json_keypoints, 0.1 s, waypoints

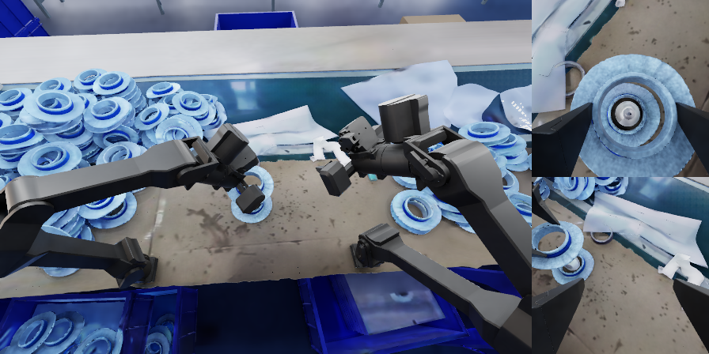R 187 -200 240, 55 43 -72, 61 -79 0, 85. L 191 7 146, 28 -45 -85, -85 -53 0, 74. Camera -98 -23 668, 50 -3 -87, -6 -100 0
{"right": {"points": [121.6, -251.0, 326.4, 155.1, -158.4, 240.0, 219.5, -241.3, 240.0]}, "left": {"points": [156.6, 61.0, 247.5, 151.0, -18.1, 145.9, 230.3, 31.7, 146.0]}}

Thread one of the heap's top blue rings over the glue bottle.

{"right": {"points": [121.7, -250.6, 326.6, 155.0, -158.0, 240.1, 219.9, -241.3, 240.2]}, "left": {"points": [153.9, 61.2, 217.6, 153.3, -15.1, 116.3, 223.0, 28.3, 116.4]}}
